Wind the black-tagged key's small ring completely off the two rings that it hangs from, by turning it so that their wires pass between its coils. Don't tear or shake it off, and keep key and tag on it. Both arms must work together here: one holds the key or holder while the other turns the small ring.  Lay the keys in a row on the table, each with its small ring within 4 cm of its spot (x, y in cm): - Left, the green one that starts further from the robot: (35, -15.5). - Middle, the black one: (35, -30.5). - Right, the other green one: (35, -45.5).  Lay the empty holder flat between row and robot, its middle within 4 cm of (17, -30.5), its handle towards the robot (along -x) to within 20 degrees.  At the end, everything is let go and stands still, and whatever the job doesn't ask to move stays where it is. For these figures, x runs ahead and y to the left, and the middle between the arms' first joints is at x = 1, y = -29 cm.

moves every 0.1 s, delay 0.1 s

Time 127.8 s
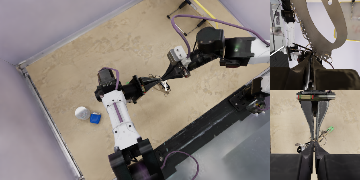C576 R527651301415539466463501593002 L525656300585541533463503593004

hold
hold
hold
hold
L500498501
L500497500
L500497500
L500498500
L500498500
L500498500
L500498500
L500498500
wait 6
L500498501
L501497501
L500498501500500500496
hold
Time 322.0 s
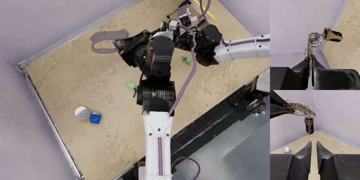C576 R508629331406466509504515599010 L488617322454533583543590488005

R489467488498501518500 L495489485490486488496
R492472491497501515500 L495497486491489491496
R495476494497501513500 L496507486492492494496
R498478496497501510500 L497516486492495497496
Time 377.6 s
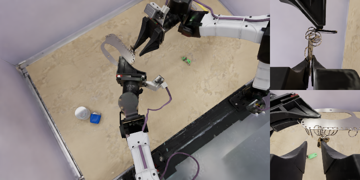C576 R503641325423503436437508577030 L492640318506504600506600496004

R502477494503500506500
R502477494503500506500
R502477494503500505500
R502478494503500505500
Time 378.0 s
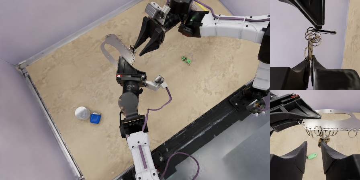C576 R504640325423502437437507577030 L492640318506503600505600496004

R502480494503500504500
R501485495502500503500 L501504500
R500495499 L501502500
R498505504
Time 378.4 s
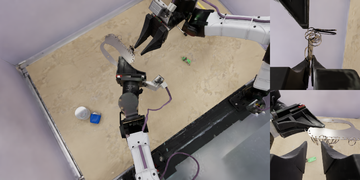C576 R505633322423500436436501577030 L491640318505503600505600497004

R497509505
R498509505
R498508504
R498508504
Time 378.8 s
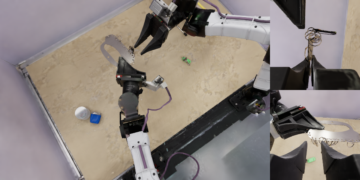C576 R504633322423500436436500577030 L491640318505504600506600495004

R498508503 L500498500
R498508503 L500498500
R498507502 L500498500
R499505501 L500498500
hold
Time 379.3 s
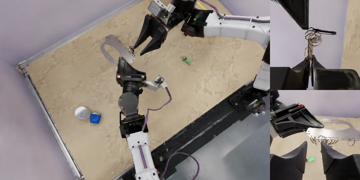C576 R504635323423501437437502577030 L492640318505504600506600495004

R500498500
R500498500
R500497500
R500498500 L500498500
R500498500 L499498500
R500498500
R500498500
L500498500
hold
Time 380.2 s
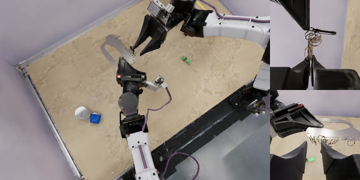C576 R504635323423501437437502577030 L492640318506504600506600495004

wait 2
R505500504498500499500
R509500508496500497500
R509501510492500493500
R509501511487499490500
R506502508482499486500
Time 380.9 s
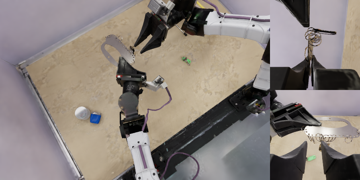C576 R505635325422501438438506578030 L492640318506504600506600495004

R503503505479498483500
R502504504478498482500
R502504504477498481500
R503504504476498480500
